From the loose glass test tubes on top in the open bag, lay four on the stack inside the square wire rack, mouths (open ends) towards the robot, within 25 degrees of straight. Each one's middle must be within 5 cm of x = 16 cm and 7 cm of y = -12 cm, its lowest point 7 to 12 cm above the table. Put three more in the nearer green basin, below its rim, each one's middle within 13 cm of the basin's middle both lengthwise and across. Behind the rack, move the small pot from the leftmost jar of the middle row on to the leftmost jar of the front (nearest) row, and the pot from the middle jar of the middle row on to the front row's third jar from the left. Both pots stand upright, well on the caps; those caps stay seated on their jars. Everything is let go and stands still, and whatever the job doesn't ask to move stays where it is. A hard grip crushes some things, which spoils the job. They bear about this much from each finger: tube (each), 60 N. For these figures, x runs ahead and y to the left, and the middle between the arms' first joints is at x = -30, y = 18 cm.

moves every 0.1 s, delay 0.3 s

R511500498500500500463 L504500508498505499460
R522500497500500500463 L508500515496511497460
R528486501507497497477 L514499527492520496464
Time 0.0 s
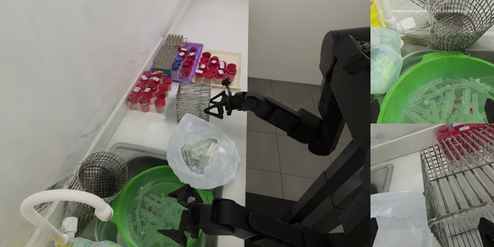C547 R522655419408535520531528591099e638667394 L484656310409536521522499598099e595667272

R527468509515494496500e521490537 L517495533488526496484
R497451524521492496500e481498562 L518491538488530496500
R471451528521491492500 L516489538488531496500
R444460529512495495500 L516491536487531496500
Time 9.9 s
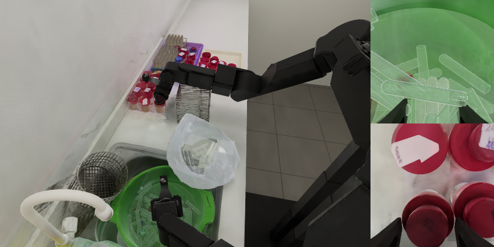C547 R469673450468594506520500598052e563635439 L482702335492586550599501515045e533634257

R500486500 L500477500
R498475500 L500451503
R495465499501499503500 L496432500
R491463508502499506492 L497423505503501504486
R487463517502500509492 L499419513504501505486
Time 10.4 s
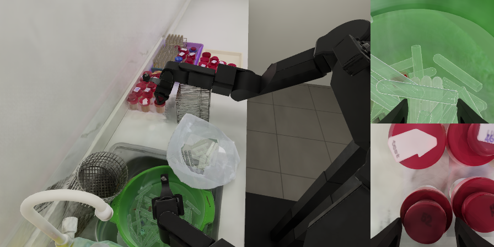C547 R471672450471596506520500598052e563635440 L485696335495588548599497515045e533633255

R485471533502500512495e502482520 L512429532506501506492
R483479543502500515500e504481522 L524442544508501505500
R488488552504502511500 L537457556509502503500e502518521
R489494546502502510500 L543466563510503503500e503525531
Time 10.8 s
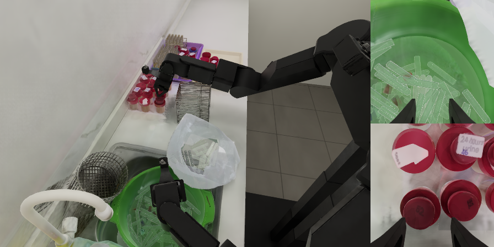C547 R467662455460592505518502598044e564632444 L485672338492587548598499519031e533631253

R490500535501502509500 L544481560509503503500
R492504531500502507500 L538488551508501502500
R496514518499501503500 L525510536505502500500
R499520510 L513529523502503501500
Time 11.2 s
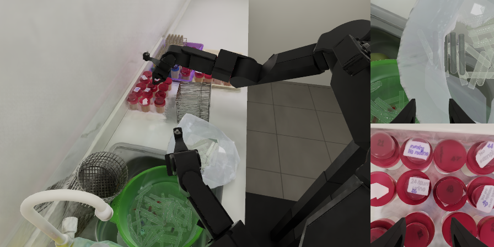C547 R462659473446583511519499598044e565626450 L498660360488581557598501520031e533637261

R499517502 L502533508
R499513499 L499529501498498498500
R496504497 L498513501
R497501497 L500504501
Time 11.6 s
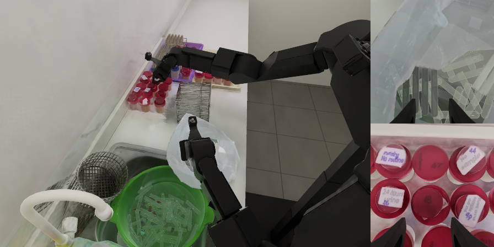C547 R462666478444582511520501598044e564624451 L505668371488579561598501518031e536643269

R496498497
R495497496
R496497496
R496497497
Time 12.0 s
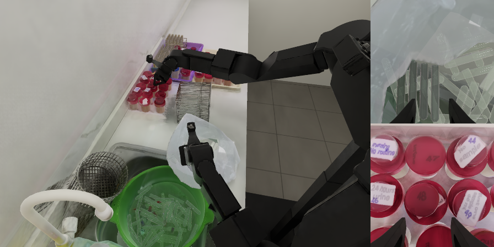C547 R462668479444582511521501598044e564624451 L505671372488579560598501519031e537644269

R496496496
R496497496
R497498496
R497499497
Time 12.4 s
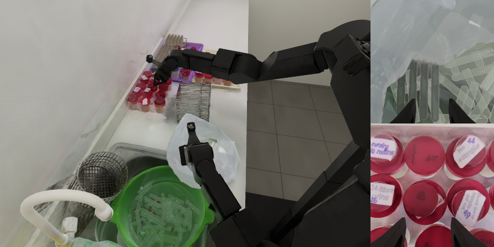C547 R462668479444582512520500598044e564624451 L505671372488579560598501519031e537644269

R498499498
hold
hold
hold
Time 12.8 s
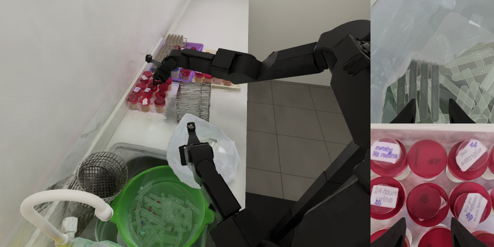C547 R461667478443582511520500598044e564624451 L505671372488579560598501519031e537644269

hold
R500510498 L499507502
R500518496 L498514504
R502522495 L498520503499500499500
R502520496 L500521502
R503513499 L500518501
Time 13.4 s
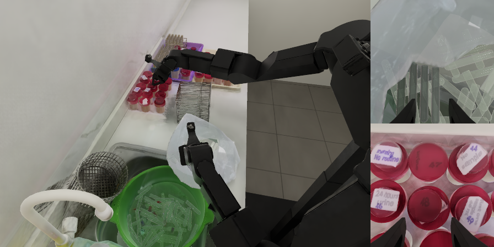C547 R460669478442581512520500598044e563624451 L504673373487578561598501519031e537644270

R503508500 L502516501
R498504501 L503513501
R495504502 L504512500
R493502501 L504510500
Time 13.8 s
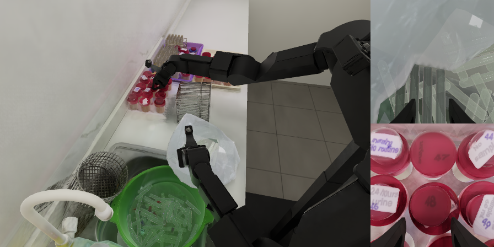C547 R461673477443581511520500598044e562623449 L503678374488578561598500519031e537645271

R496502501 L504508500
R497503502 L503508500
R495502503 L503508500
R494502502 L503509500
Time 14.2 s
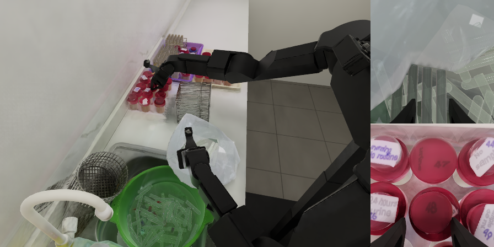C547 R458673477443581511520500598044e558620449 L503680374488578561598500519031e537645272

R497503500 L504508500
R501503501 L504507500
R503504501 L504505499
R502502501 L504505499
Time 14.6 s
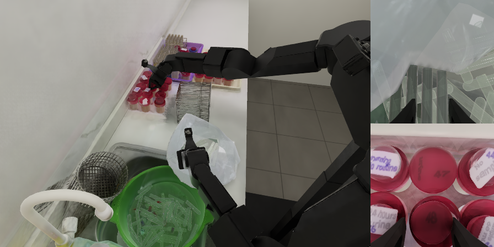C547 R455673478443581511520500598044e555616448 L503681375488578561598500519031e537646272

R501502501 L503504499
L503504499
R502502501 L503504499
R502502501 L503504500
L503503499
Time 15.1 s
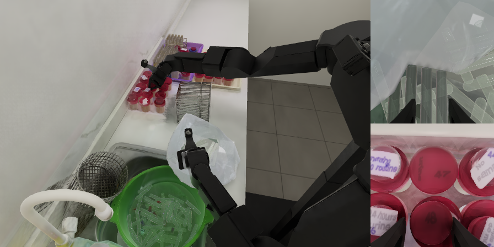C547 R456674478443581511520500598044e554615448 L503682375488578561598500519031e537646272

L502502499
L498498500
L497497500
L497497500
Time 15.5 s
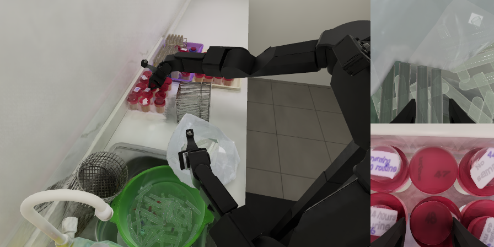C547 R456674478443581511520500598044e554615448 L504683375489579561598500518031e538646272

L497497500
L497498500
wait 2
R500499500500501500484 L499499500500500500483
R499499500500501500484 L499499500500500500483
R500500499500500500492 L499499500501500500492
